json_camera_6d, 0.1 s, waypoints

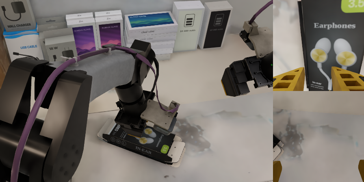R 251 -18 585, -11 29 95, 96 -20 17, 93. L 15 89 695, 20 61 76, -40 76 -51, 30. Camera 620, 0 -70 -71
{"right": {"position": [0.251, -0.018, 0.585], "rotation": [-0.238, -0.937, 0.257, 0.965, -0.198, 0.173], "gripper": 0.093}, "left": {"position": [0.015, 0.089, 0.695], "rotation": [0.893, 0.202, -0.402, -0.401, 0.763, -0.506], "gripper": 0.030}}

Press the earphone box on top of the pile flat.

{"right": {"position": [0.251, -0.017, 0.585], "rotation": [-0.235, -0.938, 0.256, 0.966, -0.195, 0.172], "gripper": 0.093}, "left": {"position": [0.014, 0.091, 0.692], "rotation": [0.892, 0.184, -0.413, -0.399, 0.751, -0.527], "gripper": 0.030}}
